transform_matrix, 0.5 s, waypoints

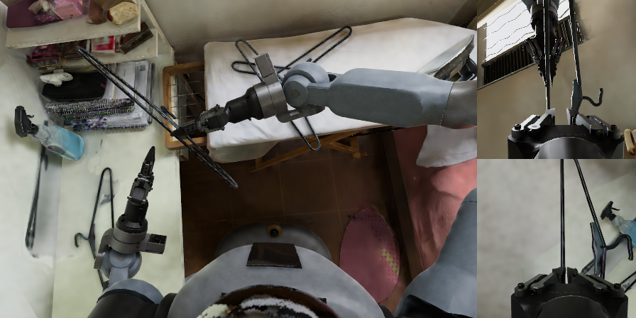R 340 209 285, -33 94 -5, 55 14 -82, 8. L 307 270 254, 85 -34 40, 49 21 -85, 19. Camera 143 0 869, 23 11 -97, 3 -99 -11
right matrix: 0.767 0.550 -0.330 0.340 0.301 0.145 0.943 0.209 0.566 -0.822 -0.055 0.285; gripper: 0.008
left matrix: -0.199 0.485 0.851 0.307 -0.917 0.214 -0.336 0.270 -0.345 -0.848 0.403 0.254; gripper: 0.019

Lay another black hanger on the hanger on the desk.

right matrix: 0.767 0.551 -0.330 0.340 0.301 0.145 0.943 0.209 0.567 -0.822 -0.055 0.285; gripper: 0.000
left matrix: -0.175 0.548 0.818 0.310 -0.938 0.159 -0.307 0.265 -0.299 -0.821 0.486 0.278; gripper: 0.021
